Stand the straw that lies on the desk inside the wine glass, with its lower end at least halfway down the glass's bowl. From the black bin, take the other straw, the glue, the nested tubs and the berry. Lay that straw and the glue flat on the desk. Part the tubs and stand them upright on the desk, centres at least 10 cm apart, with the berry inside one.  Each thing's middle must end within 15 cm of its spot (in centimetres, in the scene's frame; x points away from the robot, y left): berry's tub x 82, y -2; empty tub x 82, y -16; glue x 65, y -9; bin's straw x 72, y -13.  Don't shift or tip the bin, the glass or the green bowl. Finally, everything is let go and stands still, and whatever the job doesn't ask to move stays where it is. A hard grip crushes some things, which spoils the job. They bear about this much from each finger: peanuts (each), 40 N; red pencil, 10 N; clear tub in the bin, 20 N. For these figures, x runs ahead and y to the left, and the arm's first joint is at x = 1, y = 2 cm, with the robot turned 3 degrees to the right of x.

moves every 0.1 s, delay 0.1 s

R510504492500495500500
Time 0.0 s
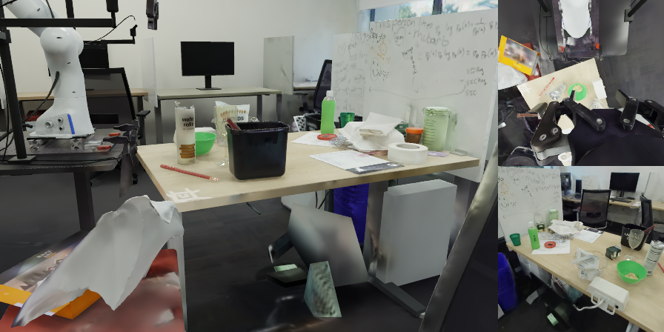C515 R406483641492600501490498599091e294418616

R520507483501490500500
R539514466501481499500
R555521452502474499500
R566525444502469500500
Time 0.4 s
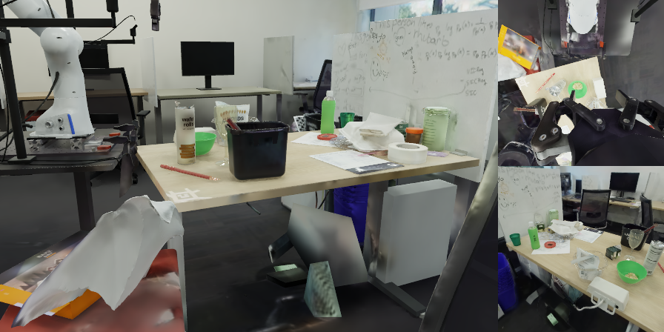C515 R413486634494600501475497597091e300416616

R572525442501467501500
R576524442501466501500
R578523443500465500500
R579523442500464500500
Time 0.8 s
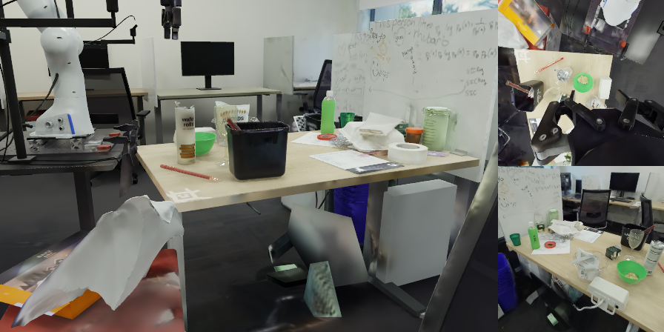C515 R432494617495600503445495584091e316412615

R579522441500464500500
R579522441500464500500
R581522441501465500500
R582523443501465500500
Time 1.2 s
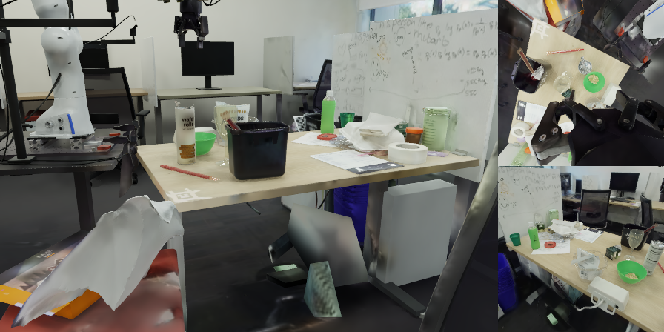C515 R452502600495600502419495559091e338411617

R583523442501465499500
R584524440501465499500
R584525438502465499500
R584526438502463499500
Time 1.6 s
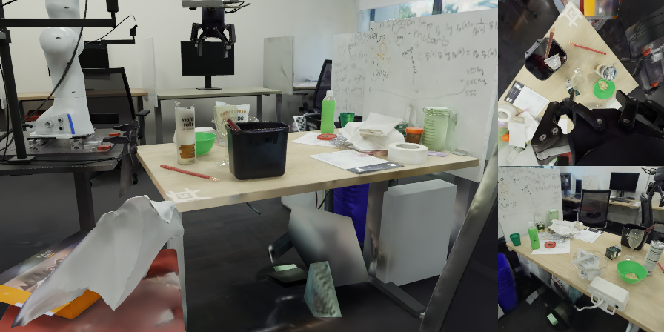C515 R473509583497600502404496528091e362418617

R582528438502462500500
R576533445502467501500
R572538451502473501500
R560542464502482501500
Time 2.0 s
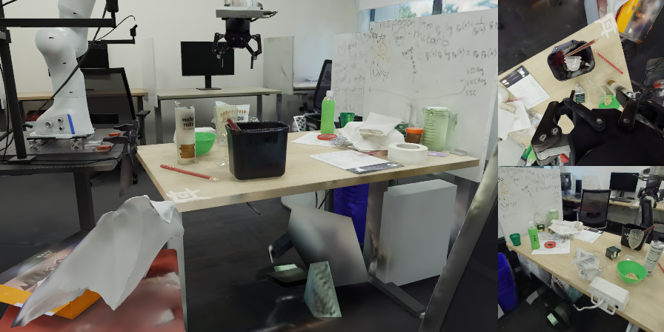C515 R492518566497600502400497495091e384433613

R549544474502489500500
R536537484502494500500
R527527491502497500500
R519512495
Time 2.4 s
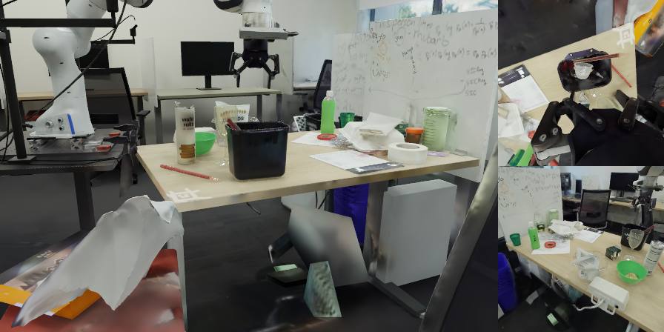C515 R503533559495600502401495487091e396447607

R513501498
R510495500
R507494501
R506495501
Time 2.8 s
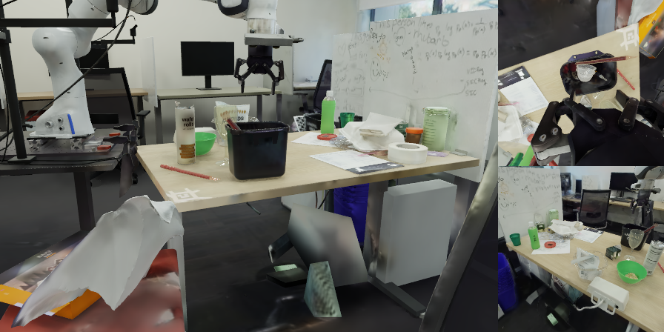C515 R505534558495600501401495487091e398451605

R505497501
R504498500
R503500499
hold
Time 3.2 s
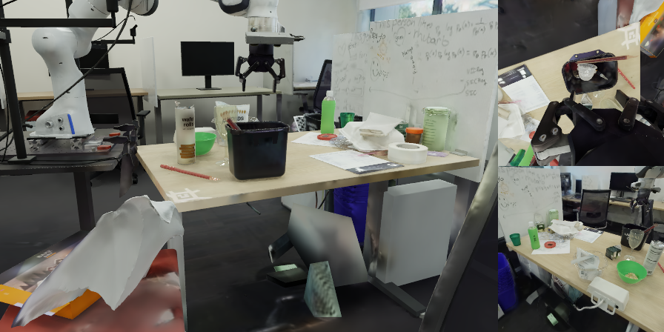C515 R506533559496600503401496486091e399452605

hold
hold
hold
hold
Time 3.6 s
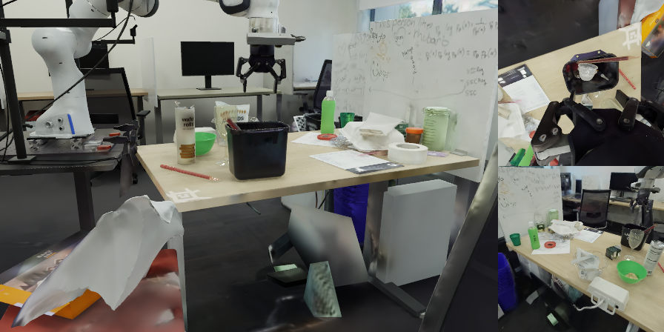C515 R506533559496600504401496486091e399453604

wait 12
R500514502499504501493
R501529504498508502493
R503539505498511503495
R504549503498510502500
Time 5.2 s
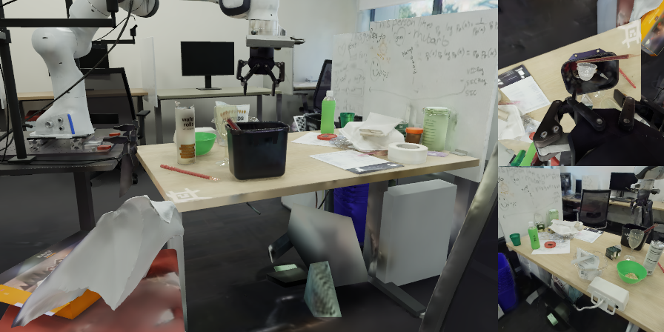C515 R505537560493600504401494490084e400455604

R505553500497509500500
R505548498498507499500
R503544498499505499500
R503538499499504498500
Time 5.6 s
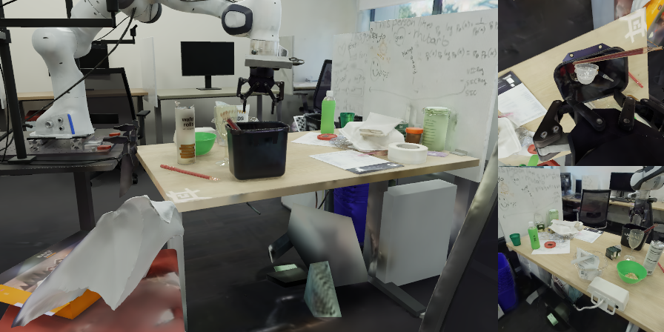C515 R505551560491600503400492495084e402459605

R504534499500503498500
R504524499500503497500
R505521499500503497500
R505519499500502497500
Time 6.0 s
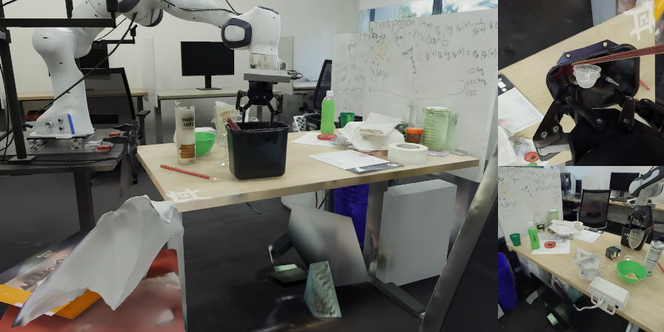C515 R504559560492600503400492496084e403461605

R504518499500502498500
R504518499
R505517499500502497500
R505516498500502497500
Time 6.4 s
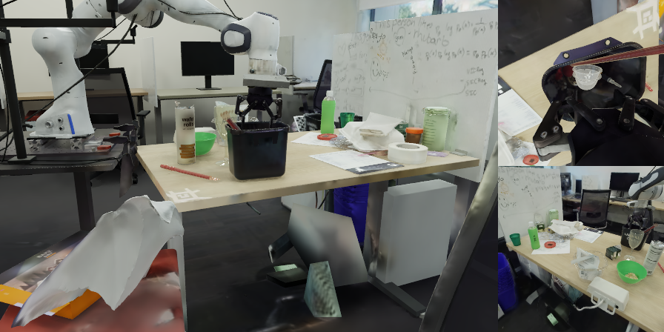C515 R504563560492600503400492496084e403462605

R505516498500502497500
R504512499
R503509500
R503507500
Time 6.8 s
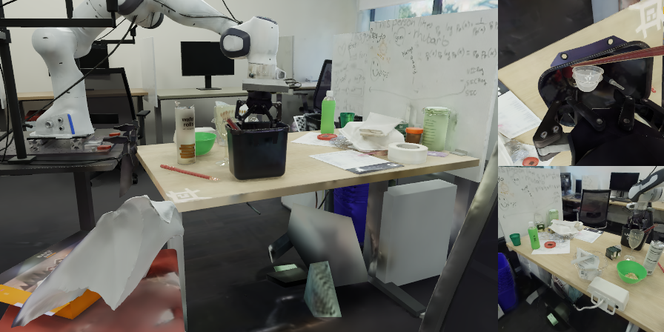C515 R504565560492600503400492497084e404463605

R503506500
R503505501
R504504501
R504503501
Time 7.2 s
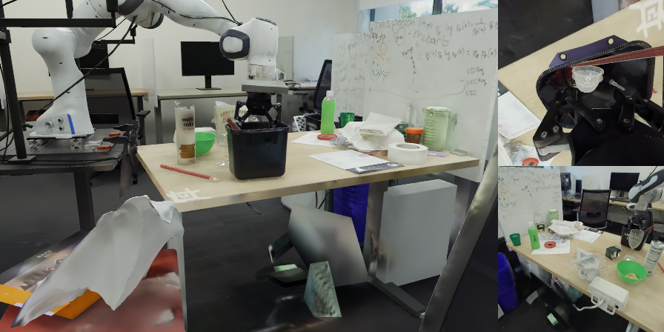C515 R503566560492600503400492497084e404463605

R504503501
R503503500
R501502500
hold
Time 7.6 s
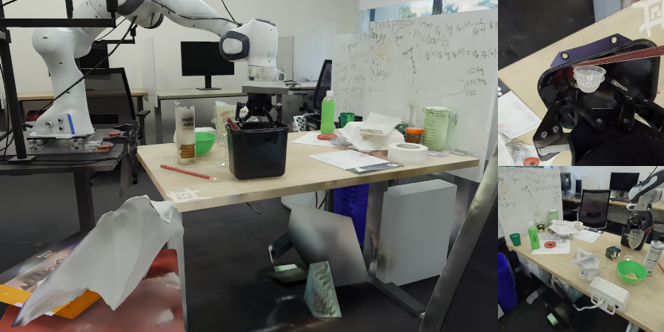C515 R504567560494600503400494497084e404463604

hold
hold
hold
hold
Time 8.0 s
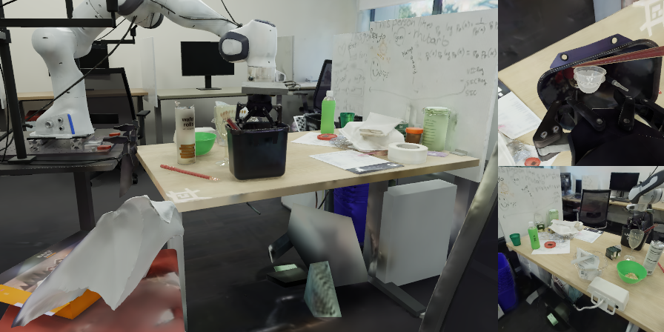C515 R504567560494600504400494498084e403463604

hold
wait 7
R500511501
R501522501500500501500
R502531500
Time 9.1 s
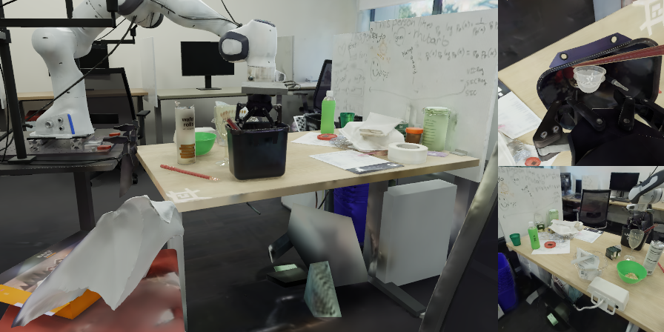C515 R504568560494600504400494498084e404463604

R503537498501499500500
R505539496
R506536495
R508526494
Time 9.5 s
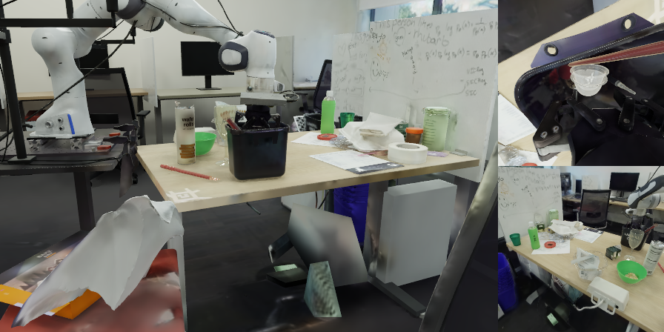C515 R502577561493600505400493498084e405466604

R510522495498499499500
R511519496
R512517496
R511517496497500500500
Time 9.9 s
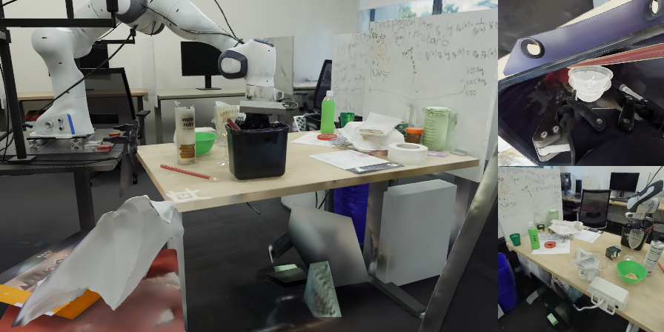C515 R502581561493600505400493498084e405469603

R511517496496500500500
R511518496496500500500
R511517496495500501500
R508514496496500501500
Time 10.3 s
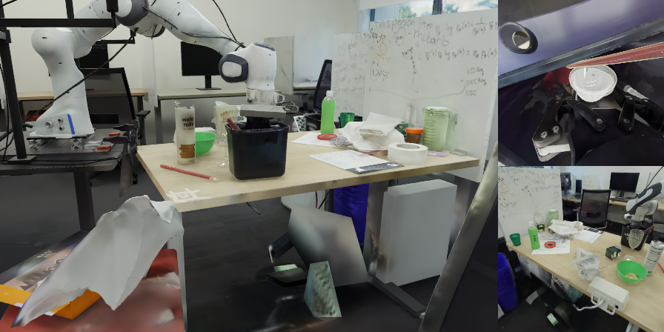C515 R503584562493600505400493499084e406471603

R506511495496499500500
R505509494496499500500
R505507494496499500500
R505507494496499501500
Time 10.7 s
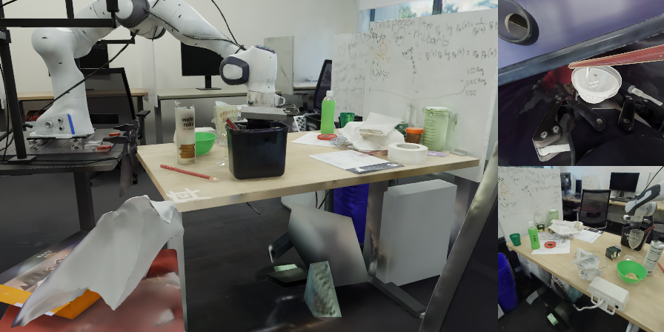C515 R504585562493600504400493500084e406472604

R504507494496499501500
R504507494496499501500
R504507493496499501500
R505505494497499500500
R504503496
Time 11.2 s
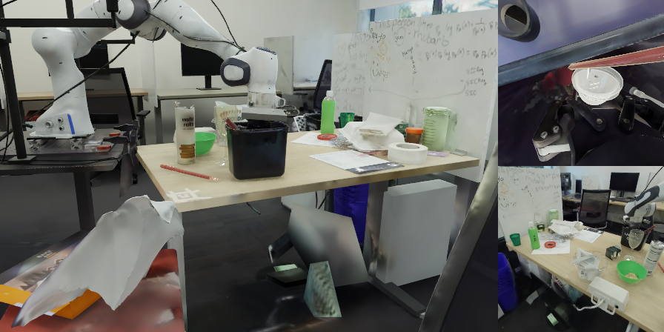C515 R504587562492600502400492499084e407474604

R503501497
R501499498
R500498499
hold
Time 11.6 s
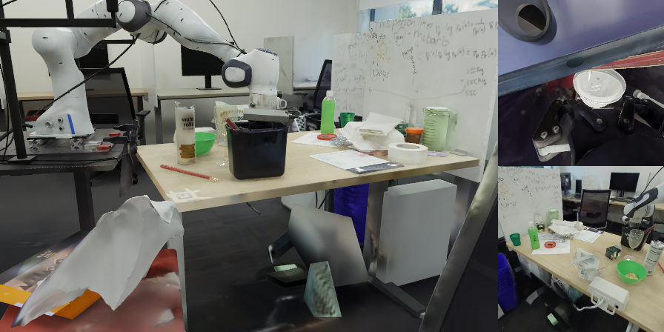C515 R505587561492600500400492499084e407475604

hold
R498499501
R498499501
R498499501
R498499501
R498499501
R498499501
R498499501
R498499501
R498499501
R498499501
R498499501
R498499502
R498500504502500500500
R498500506504501499500
R499499506504500499500
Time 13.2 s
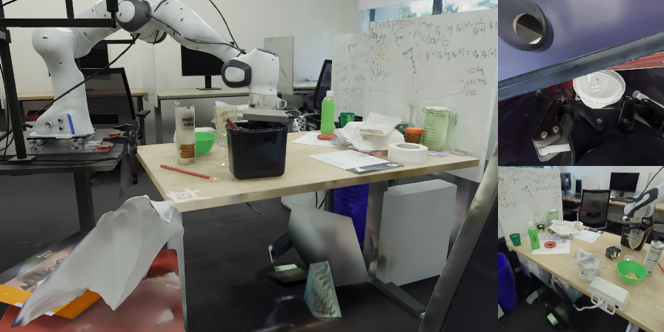C515 R504588561492600501400492499084e407475604

R500499504503500499500
R501499504
R501499504
R501499504
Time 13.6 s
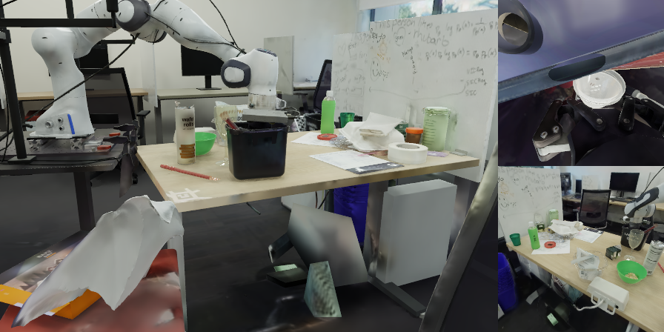C515 R504588561492600502400492500084e407475603

R501499503
R500499502
hold
hold
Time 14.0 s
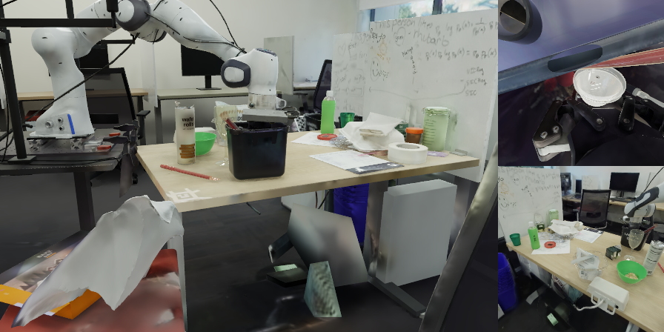C515 R504587562493600503400493500084e407474603

hold
hold
hold
hold
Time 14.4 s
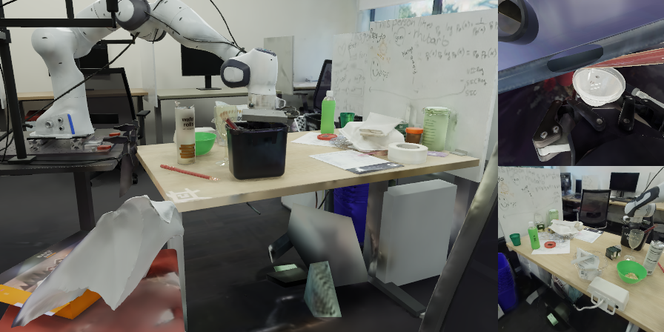C515 R504587562493600504400493499084e407474603

R501500499500500500490
R501500499500500500490
R501500499500500500492
hold
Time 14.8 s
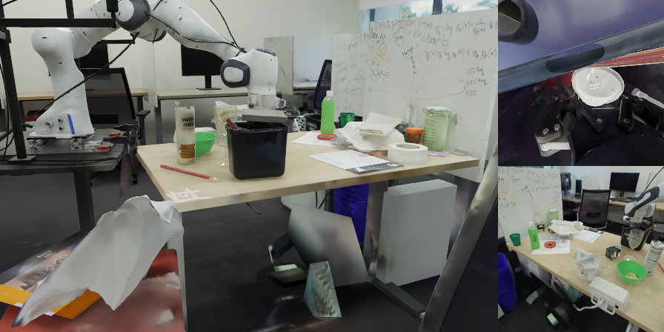C515 R504587562493600504400493499075e407474603

hold
hold
hold
hold
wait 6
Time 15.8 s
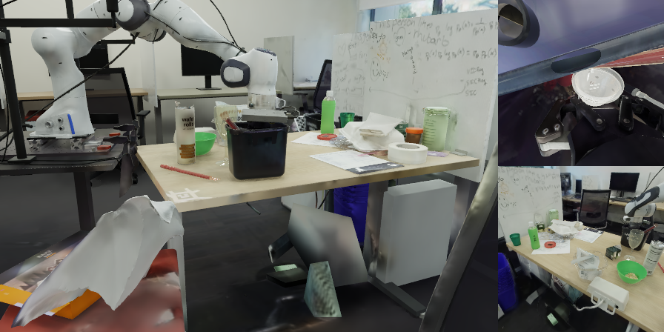C515 R504587562493600504400493499075e407474603

hold
hold
hold
hold
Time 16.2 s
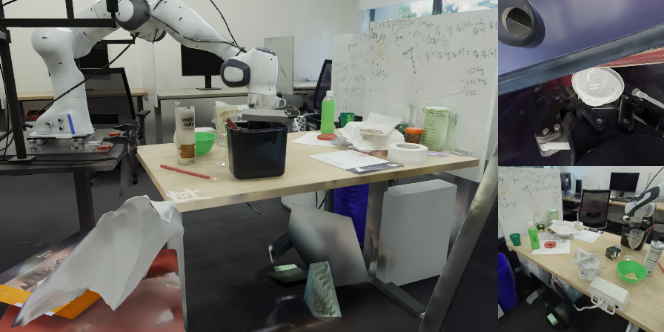C515 R504587562493600504400493499075e407474603

hold
R499496500
R497489499
R497484498501500501500
R497478497
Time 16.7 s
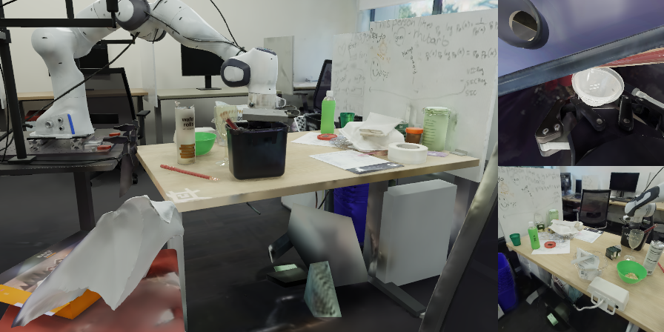C515 R505586562493600504400493499075e407474603

R497473497502500501500
R497470498
R497467501
R498465504502500501500
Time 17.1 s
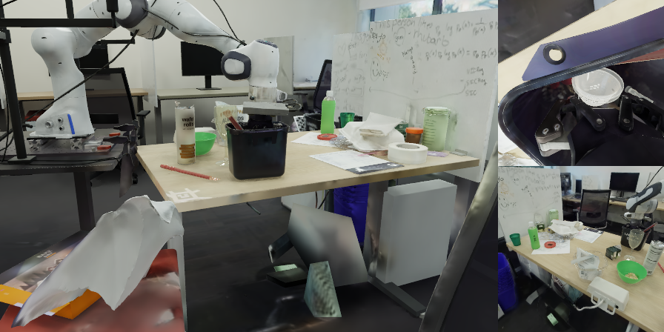C515 R505579560493600505400493499075e406471602

R498459504500500501500
R498455503
R497449502498500500500
R496444500497500501500
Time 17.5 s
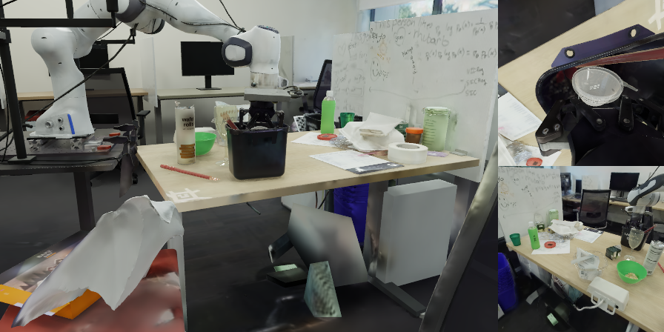C515 R507568561494600507400494499075e404466602

R493441500496501501500
R492439500497501502500
R492456500497502502500
R494474499497502502500
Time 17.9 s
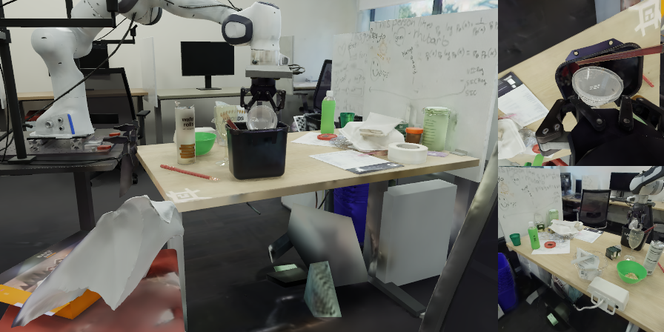C515 R507551562495600506400495497074e402460603

R494490498497503503500
R494500497497503503500
R494502497496503503500
R496501496496503502500
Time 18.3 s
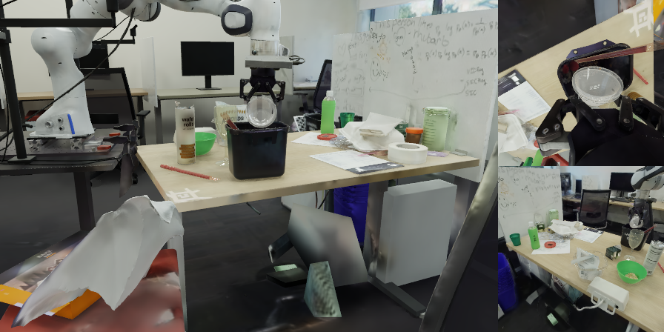C515 R507548562495600507400495497074e401458603

R496501497496503502500
R496501497497502502500
R497501498497502502500
R497501499
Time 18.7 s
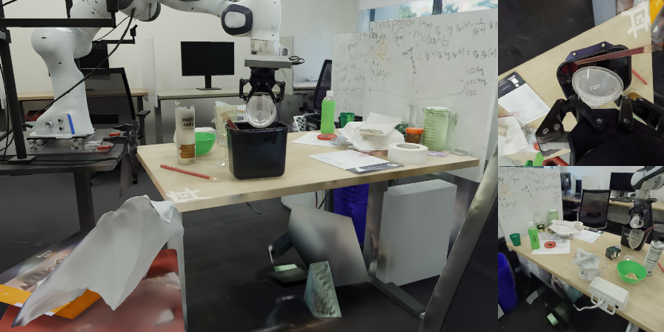C515 R506548561494600505400494499074e401458603

R498501500
hold
hold
hold
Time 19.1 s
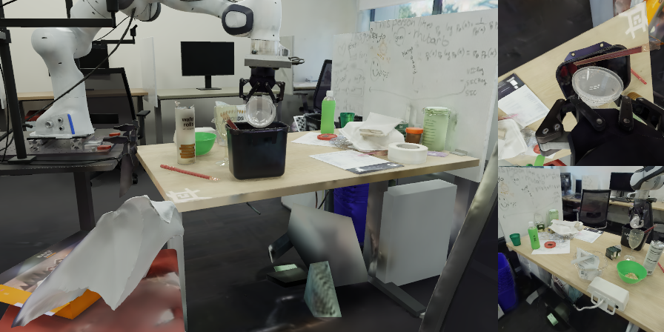C515 R506548561493600503400493500074e401458604

hold
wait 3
R502487503499498499500
R504475504497497498500
R514459518490492496500
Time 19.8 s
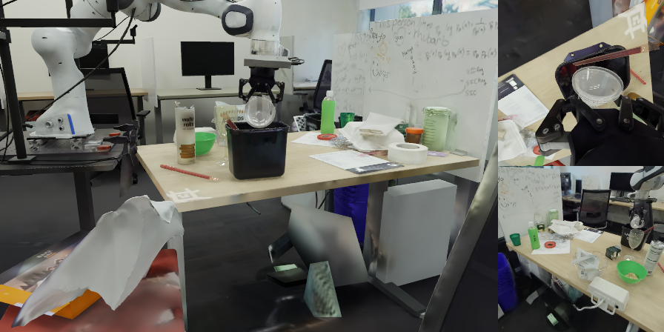C515 R506547561493600502400493499074e401456606

R523447530484488494500
R534458550478483491500
R540475564474481489500
R542495570472479489500
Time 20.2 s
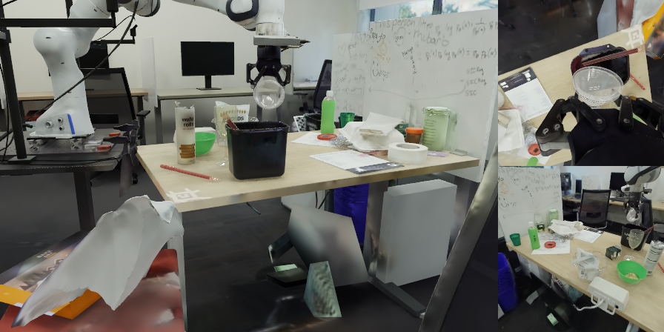C515 R516534572501598482401499485074e400452615

R542506570471478489500
R539525558470477488500
R537539547468476487500
R530561526470477488500
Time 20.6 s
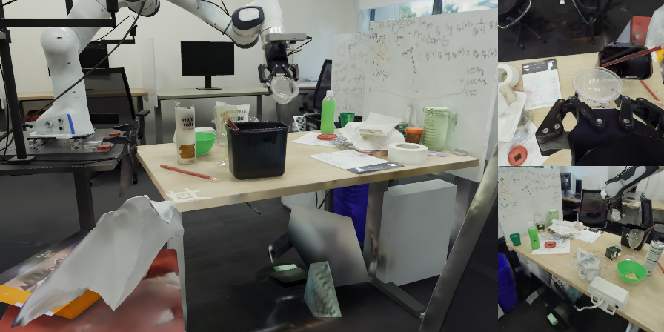C515 R529538595520586454408501461074e400453632

R523576512472478489500
R516583500477481491500
R513583495481484492500
R511577494489490494500
